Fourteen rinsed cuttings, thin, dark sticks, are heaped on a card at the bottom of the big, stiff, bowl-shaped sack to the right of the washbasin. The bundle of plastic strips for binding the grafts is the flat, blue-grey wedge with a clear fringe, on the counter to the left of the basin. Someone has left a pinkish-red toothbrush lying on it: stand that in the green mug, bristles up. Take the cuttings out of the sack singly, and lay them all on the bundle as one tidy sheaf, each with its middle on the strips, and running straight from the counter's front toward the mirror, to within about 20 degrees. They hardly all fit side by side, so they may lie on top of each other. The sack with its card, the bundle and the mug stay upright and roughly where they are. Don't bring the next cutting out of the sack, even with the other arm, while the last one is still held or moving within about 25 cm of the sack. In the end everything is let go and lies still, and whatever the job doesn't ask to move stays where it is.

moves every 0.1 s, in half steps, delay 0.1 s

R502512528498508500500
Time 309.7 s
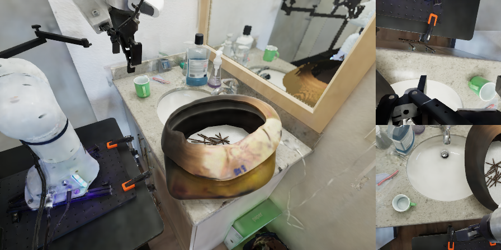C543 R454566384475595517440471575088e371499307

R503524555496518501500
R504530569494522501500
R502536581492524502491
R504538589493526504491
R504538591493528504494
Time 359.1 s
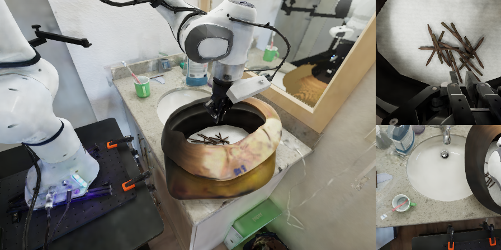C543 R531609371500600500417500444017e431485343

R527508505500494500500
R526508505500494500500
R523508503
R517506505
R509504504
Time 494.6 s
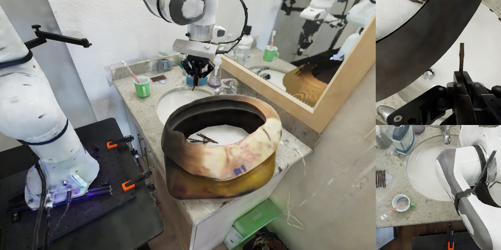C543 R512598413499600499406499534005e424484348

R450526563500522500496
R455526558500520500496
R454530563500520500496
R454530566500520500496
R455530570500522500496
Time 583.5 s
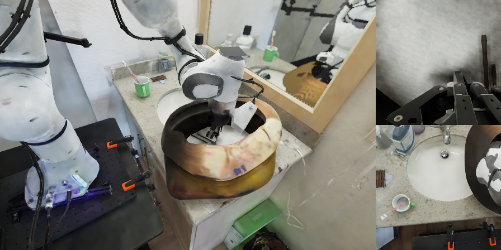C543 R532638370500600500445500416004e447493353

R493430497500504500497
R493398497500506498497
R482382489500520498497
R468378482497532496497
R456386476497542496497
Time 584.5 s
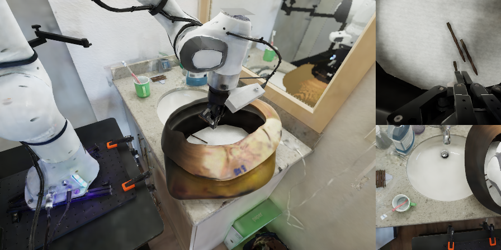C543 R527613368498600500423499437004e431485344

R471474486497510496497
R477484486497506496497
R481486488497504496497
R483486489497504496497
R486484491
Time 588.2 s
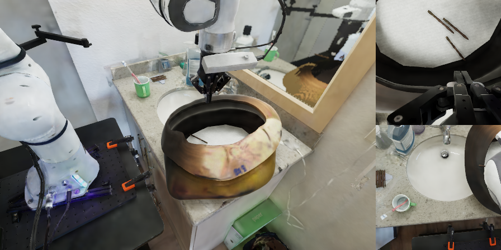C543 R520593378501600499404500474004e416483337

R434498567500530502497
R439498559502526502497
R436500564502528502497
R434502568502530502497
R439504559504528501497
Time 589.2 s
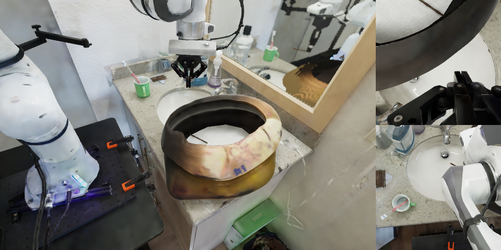C543 R504594403501600497400501505004e414482340

R452520565504528501497
R449524570505528503497
R448528574505530503497
R454526566505526503497
R455526570503528504497
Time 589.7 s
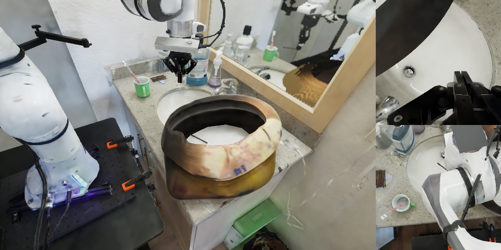C543 R496597416501600498402501521004e415483343

R454528575503530504497
R453528581503532504497
R452528587503532504497
R451530590503532504497
R451530592503534504497
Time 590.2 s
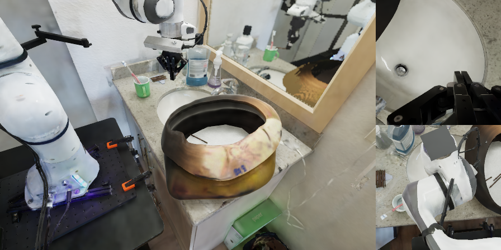C543 R488602429501600498407502537004e418483348

R463524571503526504497
R465524568503526504497
R464524573503528504497
R457526580502532502497
R465522566500524502497
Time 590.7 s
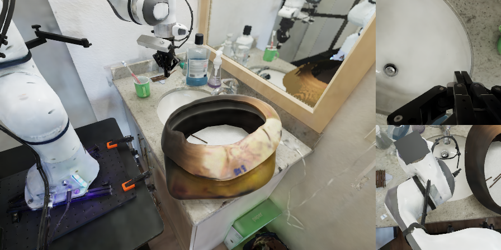C543 R481606442500600499415501552004e421485355

R463524567500524502497
R465526570500526502497
R463528579500530500497
R472524563498522500497
R468524566498524500497
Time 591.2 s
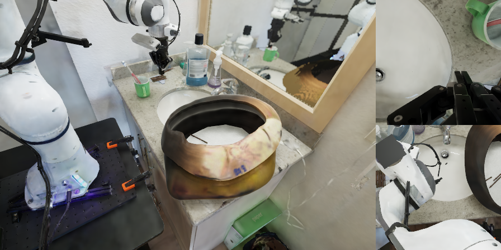C543 R473611455499600500424499565004e425487362

R469526570498526500497
R463528579498530498497
R470524563498522498497
R467526566500522500497
R467526570500526500497
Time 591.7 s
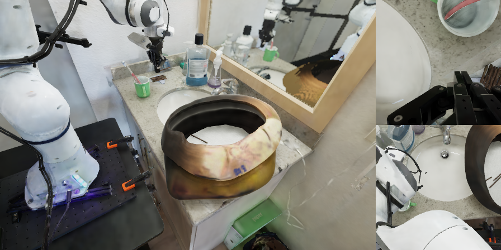C543 R466615467499600499434500575004e428491371

R466528574500528500497
R466544574498526500497
R469554568498522500497
R477558556498518500497
R490558539500514498497
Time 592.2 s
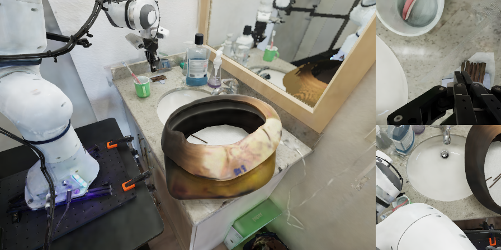C543 R459621479498600500446499584004e431496379

R499552523500508498497
R505544513500506498497
R506536507
R505528505
R503522505
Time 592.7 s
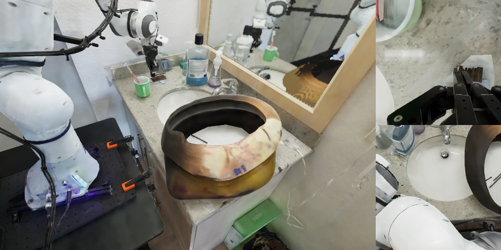C543 R458630483498600500449499586004e433501386

R501520504
R501518504
R501520504
R503516504
R502512502
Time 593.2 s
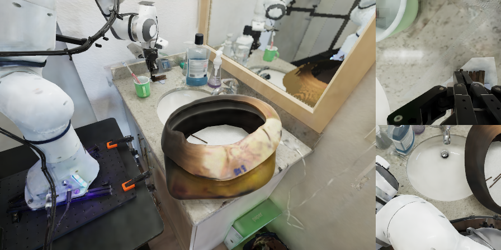C543 R458634484498600500449499586004e434503387

R504506501
R504502501
hold
hold
hold
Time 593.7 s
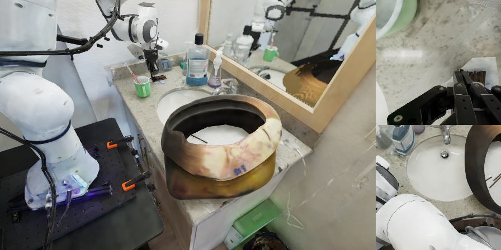C543 R458635484498600500450499586004e434504388

hold
hold
hold
R500500500500500500514
R500500500500500500512
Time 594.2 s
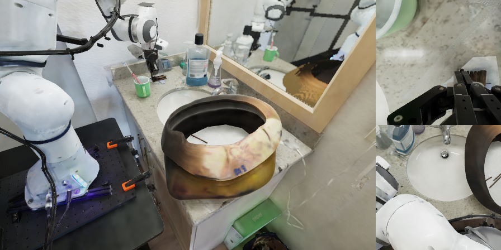C543 R458635484499600500450500587005e434504388

R500500500500500500511
hold
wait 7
R504468491
R511436483
R524426458498504500500
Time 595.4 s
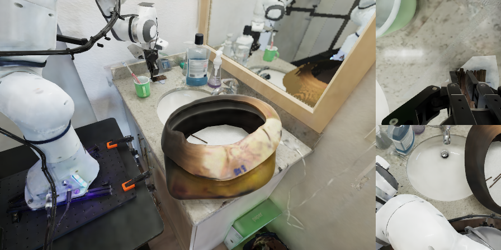C543 R459634485499600500450500587017e434503388

R533422432498506500500
R532434418498506502500
R531446402497506505500
R527454392497504507500
R528458388497504507500
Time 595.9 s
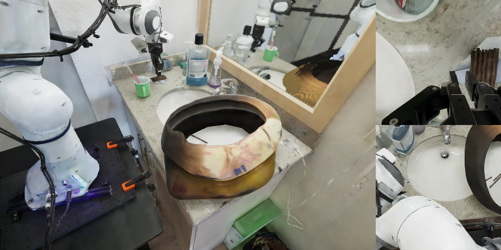C543 R467624478502600500455501589017e432498381

R514464407499502506500
R514464407499502506500
R514462407499504506500
R520460400500504508500
R513464414502502508500
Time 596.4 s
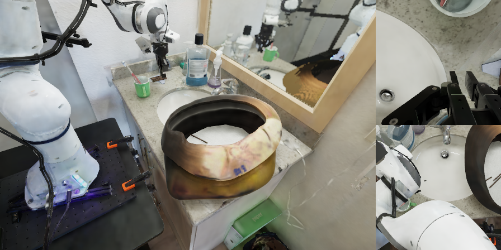C543 R475619465502600499459502591017e431493372

R515464411501502506500
R514462407501502506500
R518460400501504506500
R509466414502502508500
R511464414502502508500
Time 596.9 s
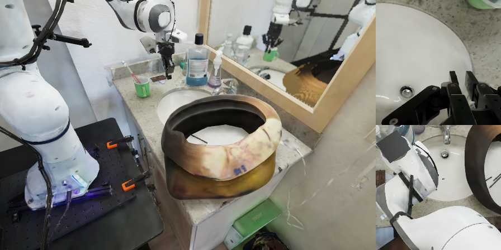C543 R483614452502600499463502593017e428489364

R513464412502502508500
R517462405501504506500
R508468419501502506500
R508468417501502506500
R509466414502502508500
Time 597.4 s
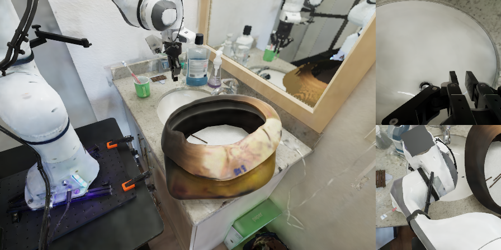C543 R491609440502600499467502594017e425486357

R516464407502504508500
R507470423504502507500
R509470423504502507500
R508470421504502507500
R505472425503502505500
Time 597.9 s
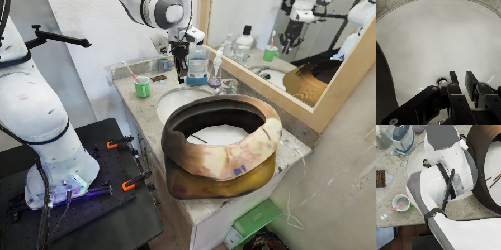C543 R498605427502600498471502596017e423484352

R510470420503502505500
R513470414503504505500
R509474423503502505500
R512474418503502505500
R513476416503502505500
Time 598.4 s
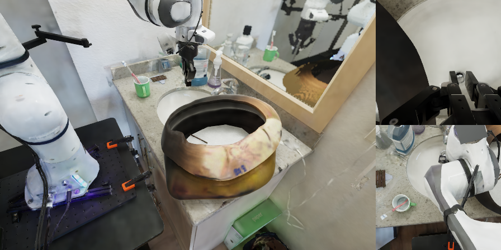C543 R506600415502600498476502597017e421484347

R509480425503500505500
R512480420503502505500
R516482417503502505500
R510484427
R515484422503500504500
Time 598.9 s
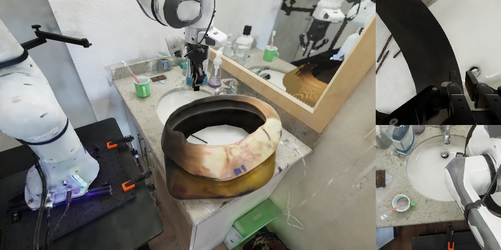C543 R513597402501600499481502598017e420483343

R519484421503502504500
R514486428
R517488423501500504500
R522488420501500504500
R519490431
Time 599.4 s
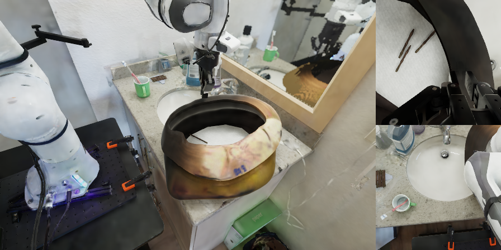C543 R520596389501600500486501599017e420483341

R524496426501500504500
R530502425501500504500
R525506434
R530522435501500504500
R529532441
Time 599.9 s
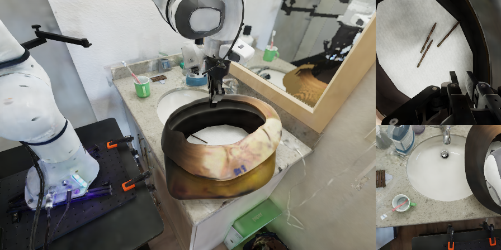C543 R526596375501600500490500599017e421483339

R530538447
R523530465
R520532476
R515530485502496500500
R512530487
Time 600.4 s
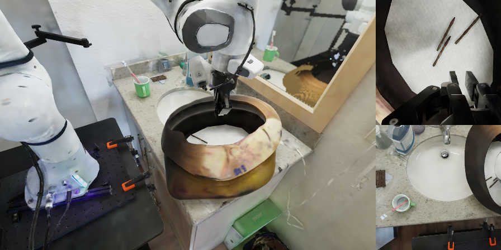C543 R531602367500600498491502600017e426484341

R510528488
R508524488504496501500
R506522489504496501500
R504520489504496501500
R504518491506496501500
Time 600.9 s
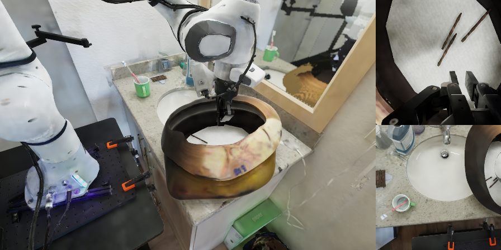C543 R533607364500600497492503600017e429485342

R505518493506496501500
R501514496506496501500
R500510500507496503500
R496506503507496503500
R496502503507496503500
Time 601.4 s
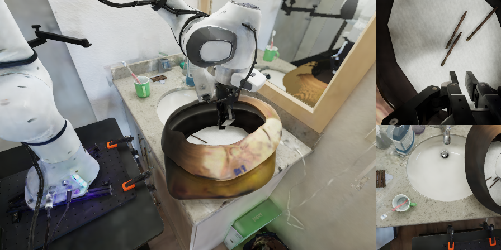C543 R533609363500600497492503600017e431485343

R498500502506496501500
R498500502506496501500
R498500502506496501500
hold
R499500504
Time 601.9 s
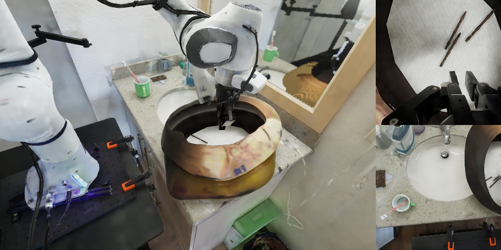C543 R533609363500600499491501600017e431485342

R499500504
R497500505
R496500503
hold
hold
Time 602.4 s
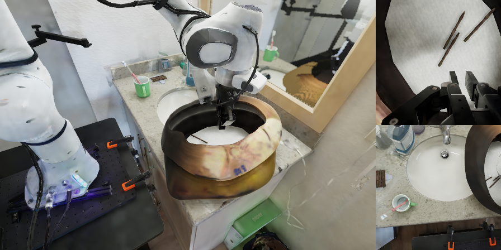C543 R533609363500600500489500599017e431485343

hold
R501520496500518500500
R502538491500534500500
R504556489500548500500
R505568487498554500500
R507572486498558502506
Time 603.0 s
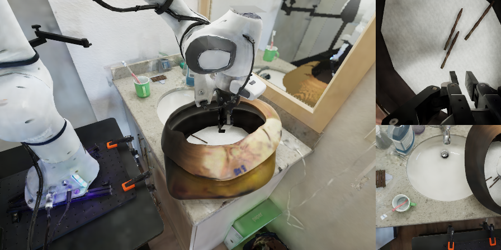C543 R534613362500600501504499600017e433486343

R507572486498558502506
R508574488498548500506
R508572490498536500500
R504568491498528500500
R505556493498520500500
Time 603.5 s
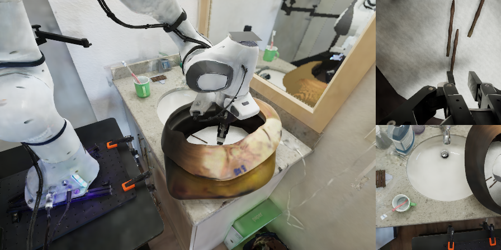C543 R535626361500600501531499595024e441489347

R503546493498514500500
R501536496498510500500
R502530498498508500500
R500526498498506500500
R500520500
